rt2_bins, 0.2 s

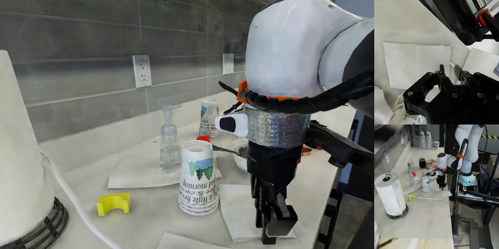R 225 267 23, 0 0 -100, -76 65 0, 32. Camera 88 537 308, 74 -59 -31, -63 -78 -4

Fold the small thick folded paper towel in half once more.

0 128 128 128 128 128 128 163
